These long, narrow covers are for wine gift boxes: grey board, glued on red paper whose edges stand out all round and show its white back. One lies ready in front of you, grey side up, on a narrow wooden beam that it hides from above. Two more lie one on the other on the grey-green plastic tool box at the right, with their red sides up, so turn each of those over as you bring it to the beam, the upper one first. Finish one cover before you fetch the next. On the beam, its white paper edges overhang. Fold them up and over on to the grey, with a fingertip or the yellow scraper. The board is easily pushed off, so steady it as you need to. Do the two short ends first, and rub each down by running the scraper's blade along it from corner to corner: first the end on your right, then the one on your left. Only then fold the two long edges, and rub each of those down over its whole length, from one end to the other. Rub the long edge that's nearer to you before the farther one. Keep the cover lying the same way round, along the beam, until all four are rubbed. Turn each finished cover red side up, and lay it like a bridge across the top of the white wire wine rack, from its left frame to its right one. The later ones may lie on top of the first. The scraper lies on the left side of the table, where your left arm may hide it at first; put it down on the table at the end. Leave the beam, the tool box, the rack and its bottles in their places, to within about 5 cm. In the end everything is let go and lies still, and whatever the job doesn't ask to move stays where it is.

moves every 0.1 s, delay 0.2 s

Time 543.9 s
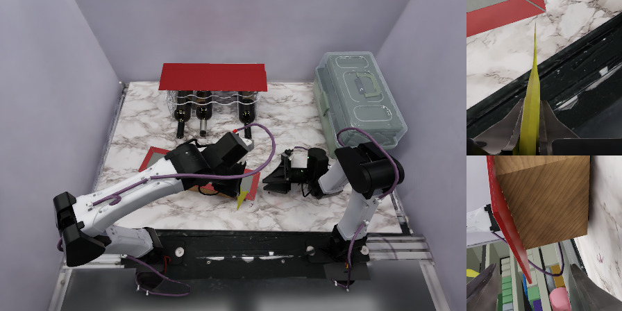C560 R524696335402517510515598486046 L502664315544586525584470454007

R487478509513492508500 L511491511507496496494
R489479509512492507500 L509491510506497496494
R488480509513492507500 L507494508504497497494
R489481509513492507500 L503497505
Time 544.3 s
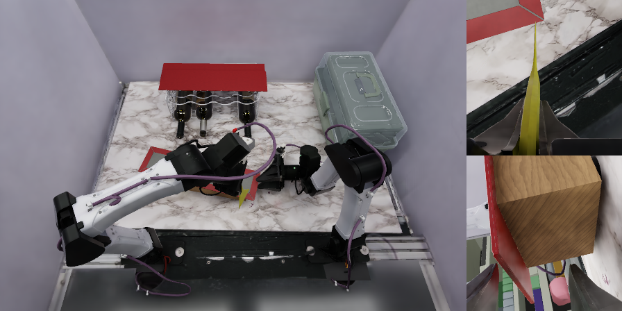C560 R519696337401515506514598487046 L504663317546584529584470454007

R491483507512493507500
R493484507512493506500
R494485506511493506500
R495483505511494506500 L499502498
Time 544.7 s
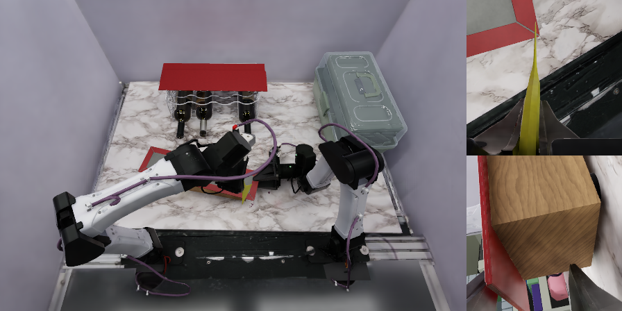C560 R517698338401514503513598488046 L505662318547582532584470455007

R497483504511494506500 L500501498
R498483504510495505500 L499501498
R498482504509495505500 L499501499
R498482504509495505500 L499501499
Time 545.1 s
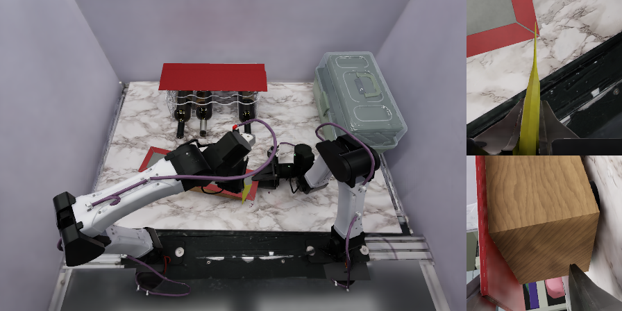C560 R516698338401513502513599490046 L505662318546583532584470455007

R498482504509495505500
R498483504509496504500
R499486503508497504500
R500489501506498503500
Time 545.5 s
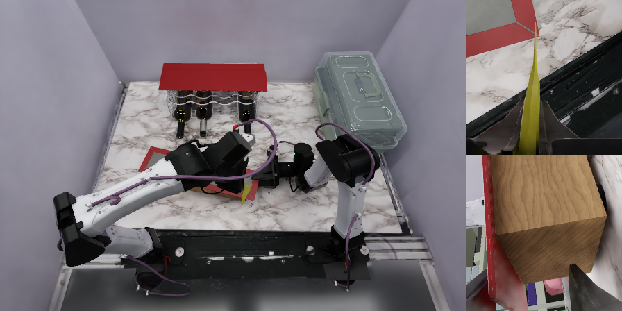C560 R516697339401511500511599492046 L505662318546583532584470455007

R500491501505499502500
R500493502504500501500
R500495503
R500497502
